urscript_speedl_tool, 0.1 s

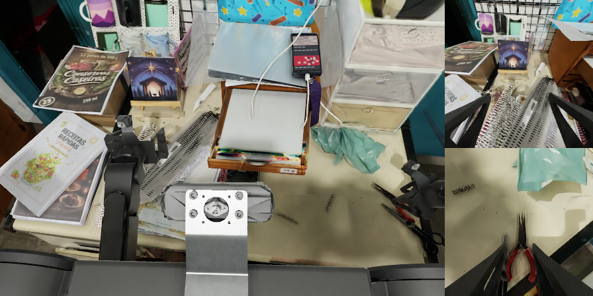R 448 799 324, -35 87 35, 71 1 70, 45. L -235 656 456, 3 36 93, 100 -3 -2, 99. Camera 841, -4 85 52, 100 4 0

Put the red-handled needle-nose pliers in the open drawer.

speedl(in_tool([0.000, 0.012, 0.043, 0.00, 0.08, 0.05]), a=5) # right
rq_move(157) # right
speedl(in_tool([0.000, 0.000, 0.000, 0.00, 0.00, 0.00]), a=5) # left
rq_move(2) # left
